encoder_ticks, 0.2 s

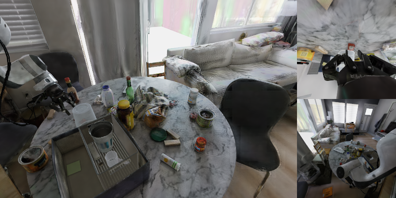R joints 12 34 24 -112 -53 110 152, 495 184 55, 8 -64 -77, 99 13 0, 45. Camera 238 -521 584, 66 47 -59, 58 -82 0
2189,2435,2319,769,1441,3299,3779,45

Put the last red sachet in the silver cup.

2183,2444,2303,758,1424,3325,3782,45
